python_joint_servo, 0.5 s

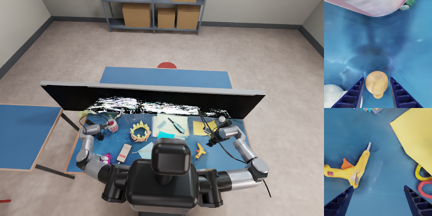R joints -27 -81 28 -97 -89 67 -129, 366 -375 126, 18 25 -95, 83 -56 0, 79. L joints -29 61 -18 -51 66 61 149, 396 569 24, 24 6 -97, -65 -73 -21, 42. Camera -95 9 1275, 55 1 -83, 4 -100 1
right.servo_j([-0.474, -1.418, 0.487, -1.699, -1.559, 1.166, -2.246])
right.gripper.move(0.079)
left.servo_j([-0.505, 1.067, -0.311, -0.883, 1.159, 1.060, 2.595])
left.gripper.move(0.042)

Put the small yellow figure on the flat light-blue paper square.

right.gripper.move(0.080)
left.servo_j([-0.499, 1.085, -0.332, -0.901, 1.175, 1.052, 2.578])
left.gripper.move(0.000)
